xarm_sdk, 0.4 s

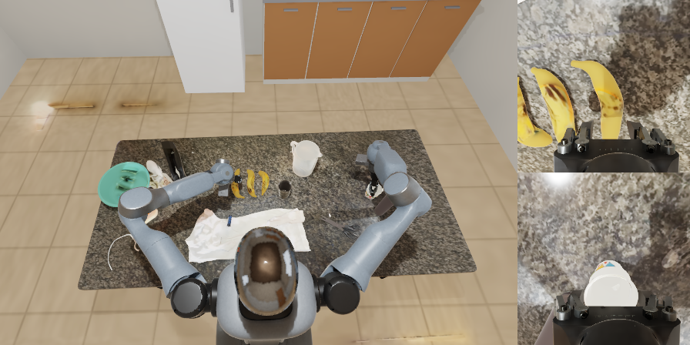R 497 -582 61, -13 -25 -96, 89 -46 0, 71. L 591 121 50, 40 -11 -91, 15 99 -5, 49. Camera -91 16 1280, 51 -2 -86, -4 -100 -1
right.set_servo_cartesian([497.1, -582.1, 60.9, 179.9, 16.4, 62.6])
right.set_gripper_position(586)
left.set_servo_cartesian([591.3, 120.6, 50.2, -176.7, 24.1, 172.9])
left.set_gripper_position(402)

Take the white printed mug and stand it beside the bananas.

right.set_servo_cartesian([496.7, -581.6, 83.3, 179.8, 16.4, 62.6])
right.set_gripper_position(244)
left.set_servo_cartesian([591.3, 120.7, 50.1, -176.7, 24.1, 172.8])
left.set_gripper_position(414)
